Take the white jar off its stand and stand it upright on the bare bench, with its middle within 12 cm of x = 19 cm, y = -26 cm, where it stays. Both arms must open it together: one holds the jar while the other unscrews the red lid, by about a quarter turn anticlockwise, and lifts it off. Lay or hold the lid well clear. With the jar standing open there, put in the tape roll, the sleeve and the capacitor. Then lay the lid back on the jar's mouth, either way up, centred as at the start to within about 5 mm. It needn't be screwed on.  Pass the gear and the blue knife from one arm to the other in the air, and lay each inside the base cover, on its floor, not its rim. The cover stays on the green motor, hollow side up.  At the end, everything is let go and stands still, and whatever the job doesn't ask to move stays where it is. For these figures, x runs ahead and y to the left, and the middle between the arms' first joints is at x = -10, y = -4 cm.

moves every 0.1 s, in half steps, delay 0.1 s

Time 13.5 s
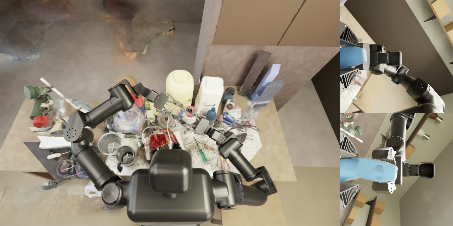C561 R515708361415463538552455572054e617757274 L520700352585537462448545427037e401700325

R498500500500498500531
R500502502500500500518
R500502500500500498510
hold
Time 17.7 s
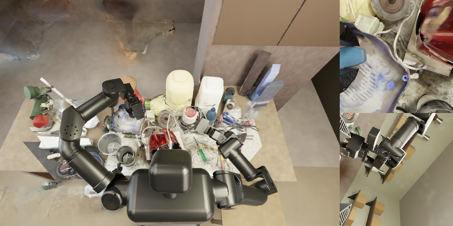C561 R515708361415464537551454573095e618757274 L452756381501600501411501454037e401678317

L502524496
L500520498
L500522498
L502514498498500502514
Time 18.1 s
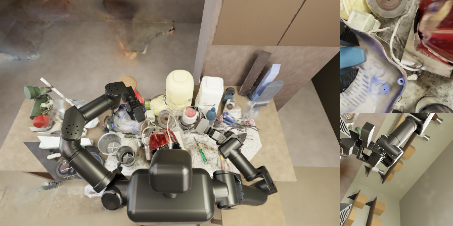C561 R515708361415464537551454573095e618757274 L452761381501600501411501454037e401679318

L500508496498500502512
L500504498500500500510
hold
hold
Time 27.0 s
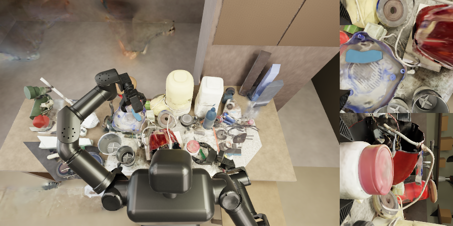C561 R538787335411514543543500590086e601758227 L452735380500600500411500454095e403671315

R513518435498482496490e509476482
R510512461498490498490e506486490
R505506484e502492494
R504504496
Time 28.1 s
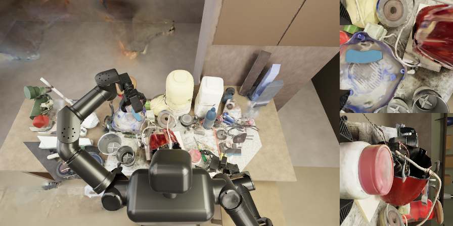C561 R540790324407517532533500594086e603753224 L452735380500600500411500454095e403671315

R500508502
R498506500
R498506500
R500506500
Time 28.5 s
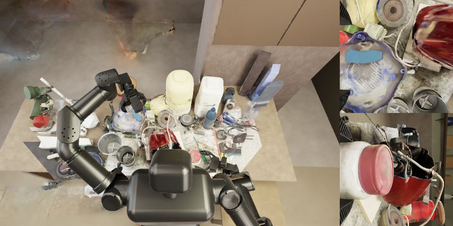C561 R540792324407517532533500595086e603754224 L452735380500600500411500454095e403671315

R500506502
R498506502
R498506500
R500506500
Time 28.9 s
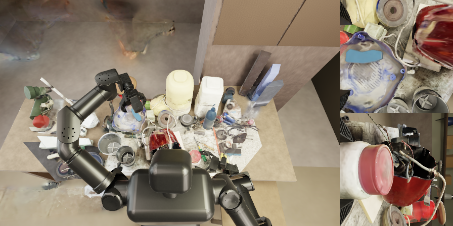C561 R540793324407517532533500595086e602754224 L452735380500600500411500454095e403671315

R500506502
R498506502
R498504500
R498504500
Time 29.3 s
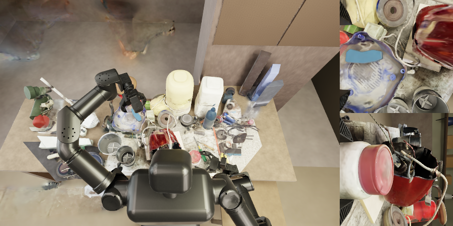C561 R540794324407517532533500595086e602755225 L452735380500600500411500454095e403671315

R500504500
hold
hold
hold
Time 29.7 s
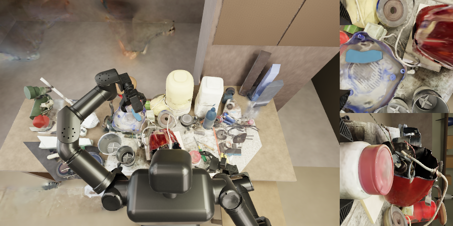C561 R540795324407517532533500595086e602755225 L452735380500600500411500454095e403671315

hold
L518502497498502498500e506500506
L570504491496502492500e523496517
L633512476493504486500e545492530
L684524449487508485500e568492541
L714534420481508483500e586496550
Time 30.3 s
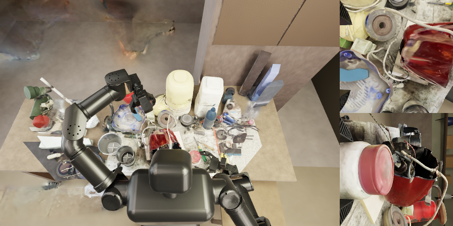C561 R540795324407517532533500594086e602755225 L472736377507600497411505455095e410670319

L725544387477508485500e597502551
L712552360473508489500e604510547
L689556339472508491500e604516541
L652554333472508497500e598520531
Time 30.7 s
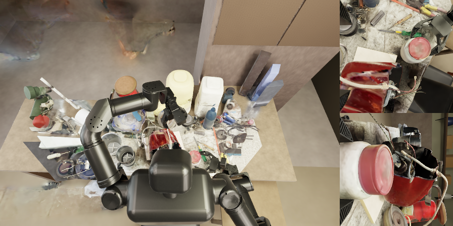C561 R540795324407517532533500594086e602755225 L517745354518596480410508457095e429670328

L611546345476508501500e585520522
L574536374482506503500e565518515
L538522422490502502500e538512508
L512510467e514506503
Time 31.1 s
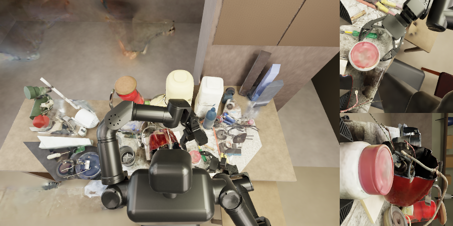C561 R540795324407517532533500594086e602755225 L538753326516592466409501460095e445674332

L502502494
hold
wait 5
L502530498
L506560496
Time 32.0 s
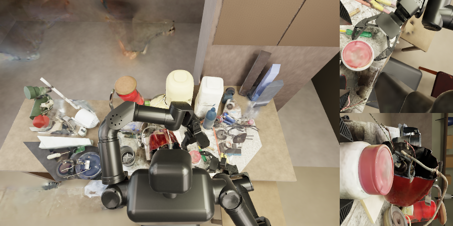C561 R540795324407517532533500594086e602755225 L539754324517592465409501459095e447675333

L502578492
L500550492e507544518
L500550492e505550520
L508558492
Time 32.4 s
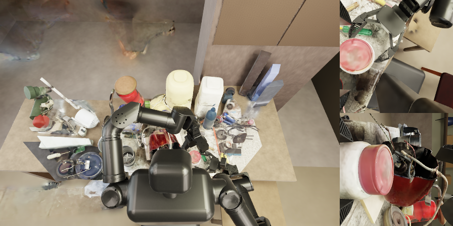C561 R540795324407517532533500594086e602755225 L540766323516592465409501459095e449682336

L506564490
L502552494
L500540498e501546512
L500534500e497550512
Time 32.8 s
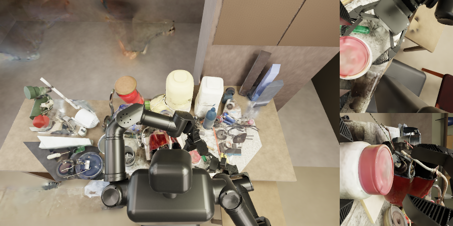C561 R540795324407517532533500594086e602755225 L541777322516592465409501460095e451689338

L502526494
L500520496
L498518500
L498516500e496532506
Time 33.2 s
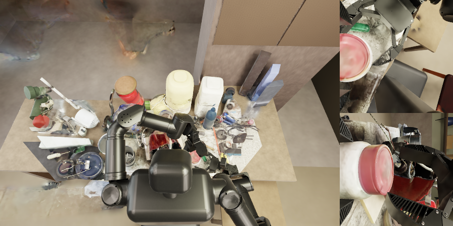C561 R540795324407517532533500594086e602755225 L541782322516592465409501459095e450696340

L500514500e494538506
L502512496
L500512498
L500510500
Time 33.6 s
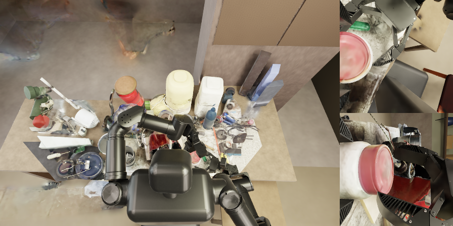C561 R540795324407517532533500594086e602755225 L541785322516592465409500460095e449701341

L498508500e498520502
L500504500e498518502
hold
hold
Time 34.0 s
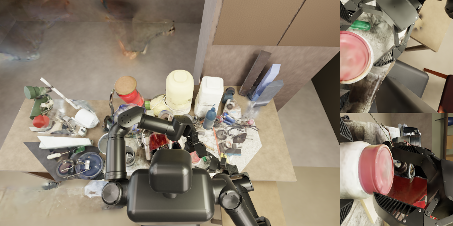C561 R540795324407517532533500594086e602755225 L541786322516592464409500459095e449703341

hold
hold
L500500500500502500465
L500500500500502500465
L500500500500500500469
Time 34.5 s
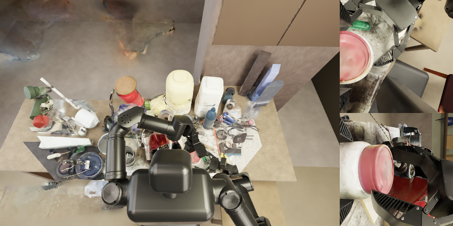C561 R540795324407517532533500594086e602755225 L541786322516592464408500460085e449703341

L500500500500500500483e498510500
L500496500500484500484e488510501
L500496502500468500484
L500496502500464500484
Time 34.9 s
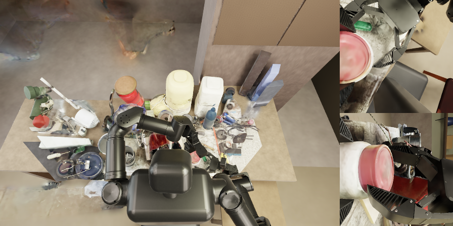C561 R540795324407517532533500595086e602755225 L541786322519592466412500452077e448704341

L502496500500464500490
L504496500500464500490
L504496500500464498490e488530501
L504496502500464498490e490540500
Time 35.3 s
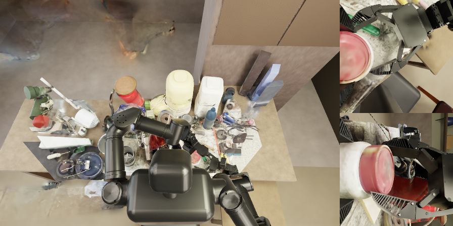C561 R540795324407517532533500595085e602755225 L541786323527592473429500430077e445706341

L504496500500464498490
L504496502500462498490
L504496502498462498490
L504496502498464500490
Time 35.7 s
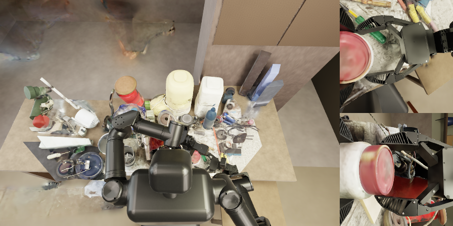C561 R540795324407517532533500595085e602755225 L542786323534592481451500413077e445715341

L504496502500464500490e516546493
L504496502500462498490e518548491
L504496502498464498490
L504498502498464498490
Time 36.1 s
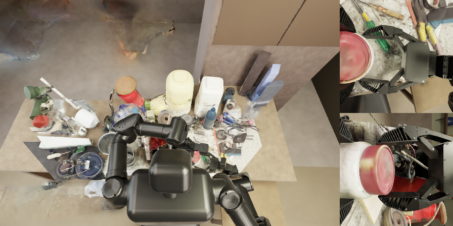C561 R540795324407517532533500595085e602755225 L542786323537592492476501403077e447725339

L506498502498462498490
L504498504498460498490e479448513
L504500504498462500490e477438515
L500498504502464500490
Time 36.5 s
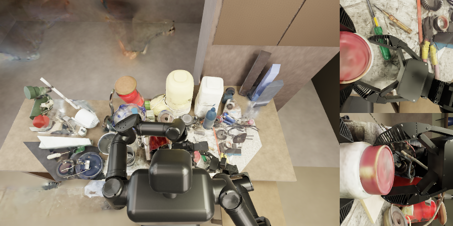C561 R540795324407517532533500595085e602755225 L542785324539592501504500400077e446726339

L502500504500462500490
L502500504500462500490
L500500504500462500490
L500500504500462498490
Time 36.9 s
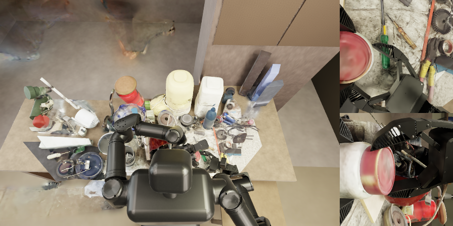C561 R540795324407517532533500594085e602755225 L542785325537592512531500405077e444723340

L500500502500462498490e498494500
L500470502500478500490e502458508
L500438502
L502430504
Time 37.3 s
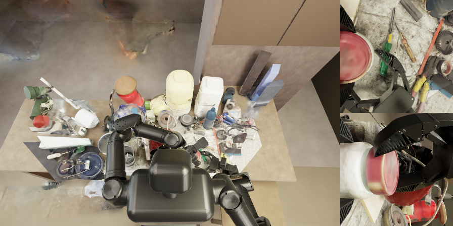C561 R540795324407517532533500594084e602755225 L541782325533592519550499413077e444720340

L504436506e500424506
L502438506e500416504
L499438512
L500464508
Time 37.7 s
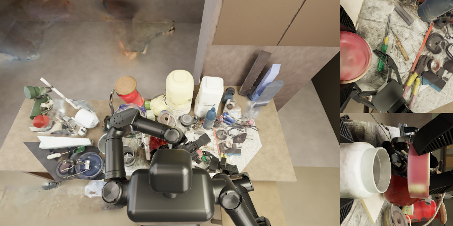C561 R540795324407517532533500594084e602755225 L542769325534592518549499413077e444708341

L502486508e498480498
L500498504e498486500
L498500504
hold
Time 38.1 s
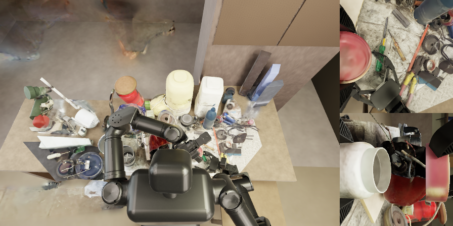C561 R540795324407517532533500594084e602755225 L542766326534592519549500413077e444703341

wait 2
L496496508502500498490e492494498
L487482527502502496490e472482497
L470464549504506492490e443466491
L453442570505506488490e419452482
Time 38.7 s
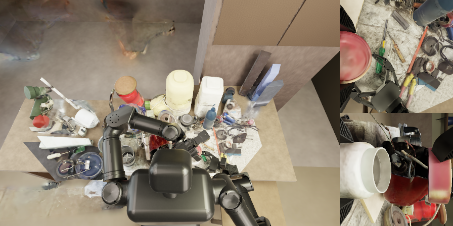C561 R540795324407517532533500594084e602755225 L540764329536591519548499412077e439701340

L434426579507506488490e401444471
L414414576510508490490e392442457
L395408569510506492490e387444443
L384406556508504492490e389448431
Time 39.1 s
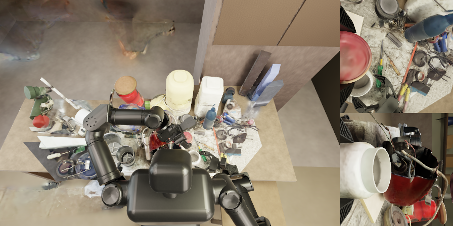C561 R540795324407517532533500594084e602755225 L524749343545587519542499409077e419691333

L380410538506504494490e396458423
L383420524506502498490e412470424
L398434511e429480431
L422450502e447490444
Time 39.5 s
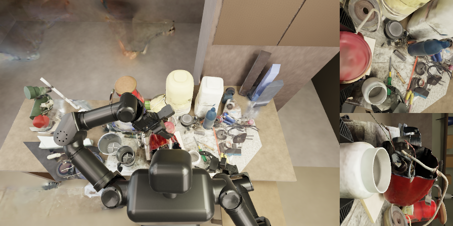C561 R540795324407517532533500594084e602755225 L500733349548585520539500408077e400683319

L452470500e468496463
L480486501e485500485
L496496500
hold
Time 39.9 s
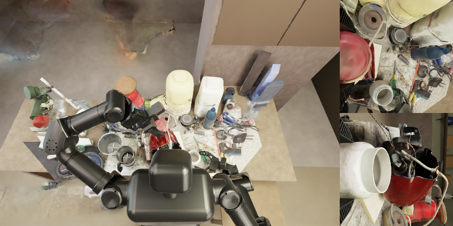C561 R540795324407517532533500594084e602755225 L492728349548585521540501408077e394682313

hold
hold
R500500500500500500514
R500500500500500500511
R500500502500502500509
